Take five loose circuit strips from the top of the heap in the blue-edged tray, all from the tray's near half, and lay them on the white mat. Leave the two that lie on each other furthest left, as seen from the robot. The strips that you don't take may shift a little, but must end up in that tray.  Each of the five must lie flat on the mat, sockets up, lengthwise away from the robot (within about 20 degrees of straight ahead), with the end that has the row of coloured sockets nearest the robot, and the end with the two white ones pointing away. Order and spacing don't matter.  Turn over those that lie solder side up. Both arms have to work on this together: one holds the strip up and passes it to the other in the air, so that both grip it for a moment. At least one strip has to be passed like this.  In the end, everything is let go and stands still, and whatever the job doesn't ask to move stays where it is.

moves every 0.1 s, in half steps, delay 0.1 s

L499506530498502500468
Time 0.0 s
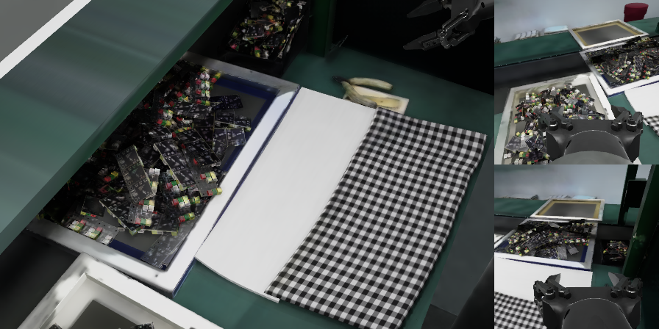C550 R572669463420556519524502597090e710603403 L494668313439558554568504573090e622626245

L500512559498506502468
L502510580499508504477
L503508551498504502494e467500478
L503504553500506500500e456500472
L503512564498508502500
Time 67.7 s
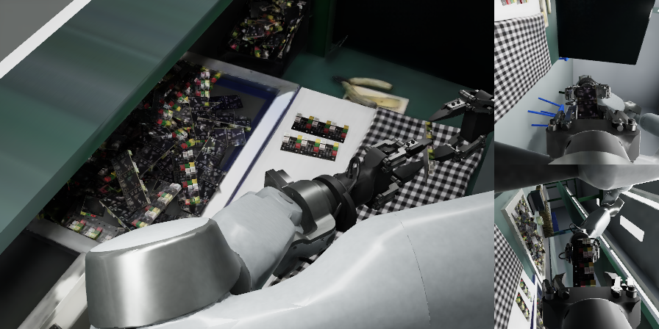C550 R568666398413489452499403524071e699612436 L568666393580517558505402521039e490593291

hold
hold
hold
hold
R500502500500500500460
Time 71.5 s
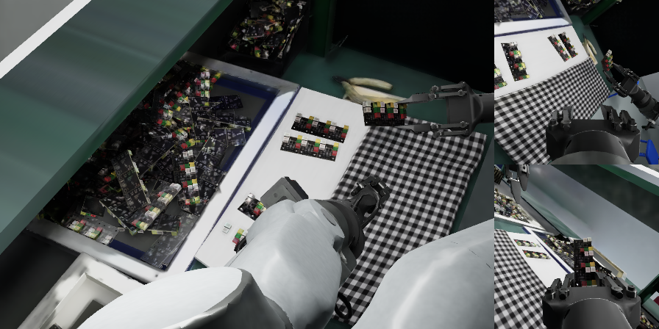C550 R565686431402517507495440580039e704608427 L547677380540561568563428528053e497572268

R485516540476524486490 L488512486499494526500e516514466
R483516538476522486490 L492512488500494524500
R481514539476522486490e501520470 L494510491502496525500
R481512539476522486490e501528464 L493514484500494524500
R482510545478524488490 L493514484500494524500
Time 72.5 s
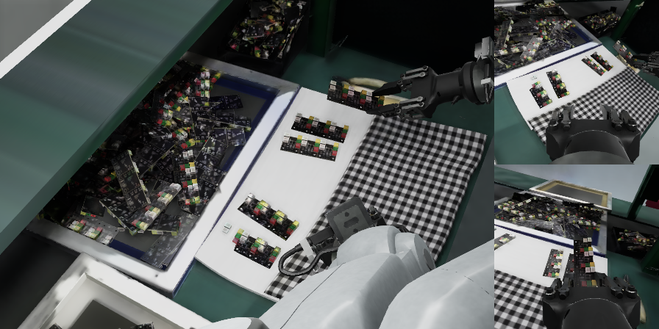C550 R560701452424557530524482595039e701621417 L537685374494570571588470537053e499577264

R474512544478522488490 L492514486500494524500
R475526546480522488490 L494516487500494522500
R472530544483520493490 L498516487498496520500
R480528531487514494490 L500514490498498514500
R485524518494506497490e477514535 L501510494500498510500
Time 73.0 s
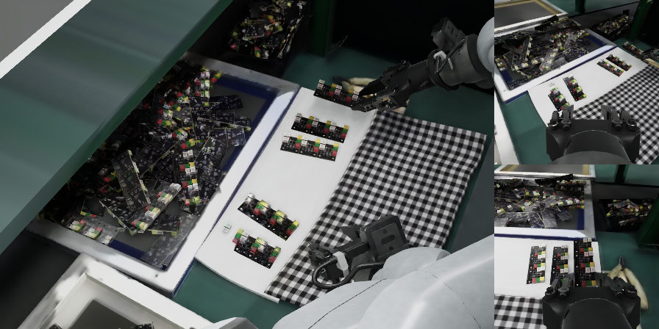C550 R556709461437572530540496592039e692636417 L533688371475567570590490542053e496586268

R490526508e490494545 L497508495501498508500
R495530503 L499508494499498506500e502520500
R497524504 L497504495499498506500e502518498
R497518504 L499504496499498506500
R498514502e495494526 L498504498
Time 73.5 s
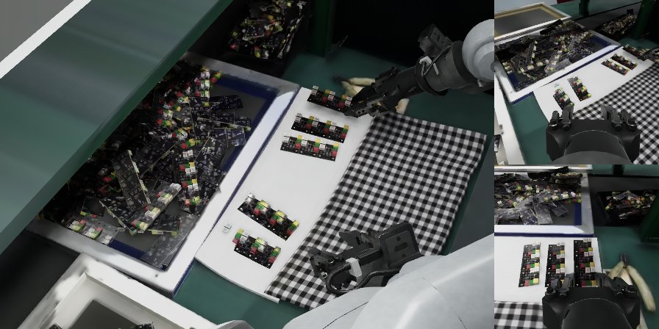C550 R554715463438573530541497591039e688638422 L532690370469565569590497544053e496590270

R498512502e497490528 L502504498500500502500
R500512502 L498504500501500504500
R500512502
R498512502 L500504498500500502500
R498508502 L500502498
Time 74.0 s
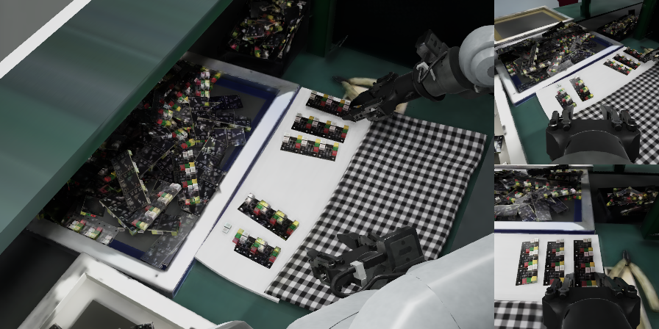C550 R553718463438573530541497591039e687638425 L531690369466564569590499544053e496592271

hold
Re500496510
Re500496510
hold
hold
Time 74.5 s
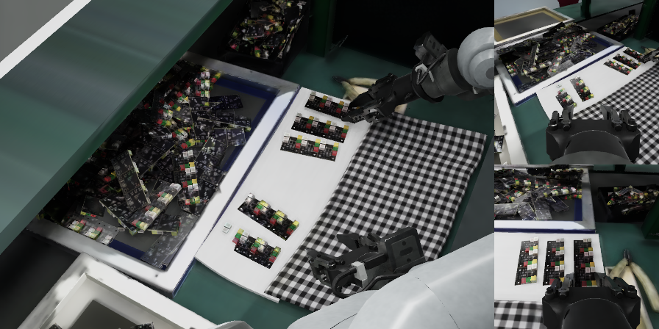C550 R553719463438573530541497591039e687638426 L531691369466564569590500544053e496593271

hold
R500500502500502500516
R500500502500502500516
R500500498500500500514
R500500498498500500505
hold
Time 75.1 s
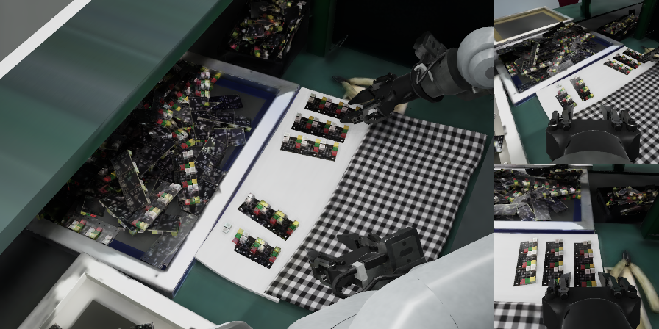C550 R553719463438573530541497591053e687637426 L531691369466564569590500544053e496593271

hold
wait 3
R509464496
R520428491
R522410490
R524412488e534438526
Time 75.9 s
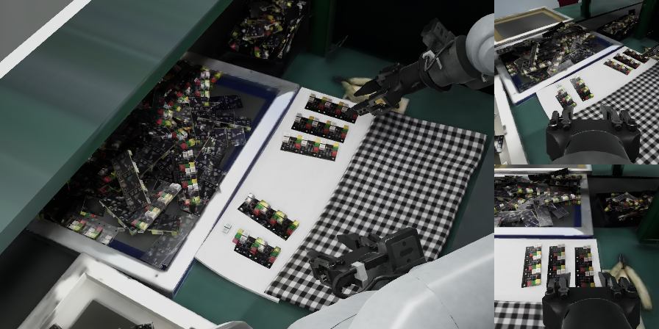C550 R555712462439573530542498591054e689635426 L531691369466564569590500544053e496593271

R516448493e521454530
R504484499
hold
hold
hold
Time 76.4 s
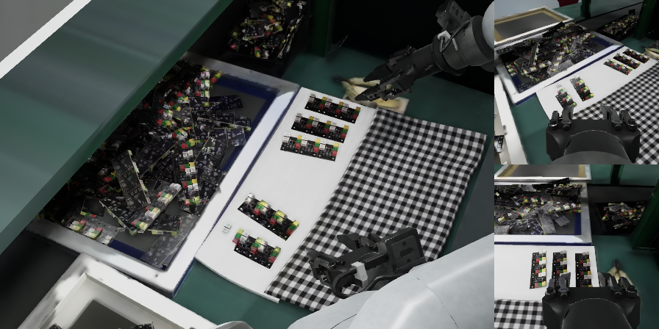C550 R558701461438573530541498591054e694627429 L531691369466564569590500544053e496593271

hold
hold
hold
hold
hold
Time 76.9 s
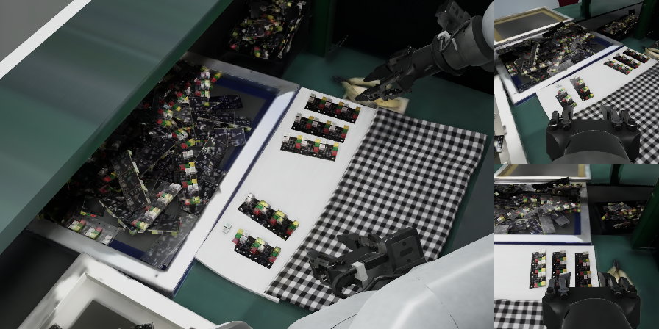C550 R558701461439573530541498591054e694627430 L531691369466564569590500544053e496593271

hold
hold
hold
hold
hold
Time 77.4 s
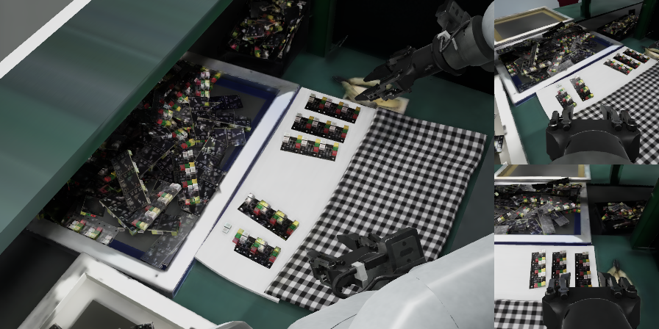C550 R558701461439573530541498591054e694627430 L531691369466564569590500544053e496593271

done
